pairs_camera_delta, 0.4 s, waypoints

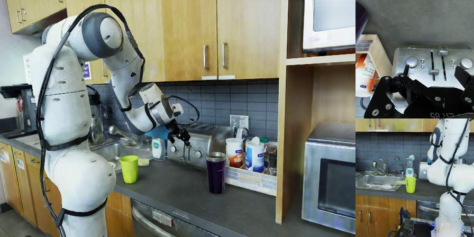R 16 122 1115, 41 72 56, -76 -8 65, 87. Camera 488, -5 -98 -17

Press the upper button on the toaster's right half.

done
